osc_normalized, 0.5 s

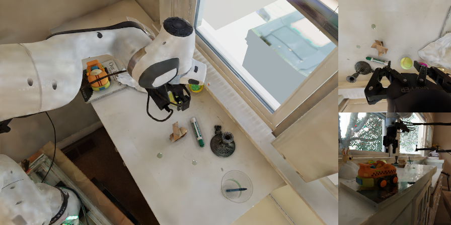R 528 -107 113, 2 2 -100, 27 96 3, 82. Camera 203 -356 811, 35 29 -89, 65 -76 1

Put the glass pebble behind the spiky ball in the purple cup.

[-0.402, -0.186, -0.011, 0.000, 0.006, 0.000, -0.86]
